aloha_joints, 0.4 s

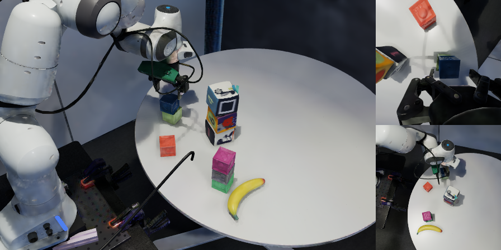R joints 5 26 14 -121 -9 145 1, 541 197 121, -2 1 -100, -44 90 2, 88. Camera -54 -715 1064, 42 56 -71, 80 -60 0
[0.093, 0.447, 0.245, -2.106, -0.159, 2.531, 0.009, 1.00]

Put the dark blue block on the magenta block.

[0.111, 0.449, 0.227, -2.111, -0.176, 2.555, 0.034, 1.00]
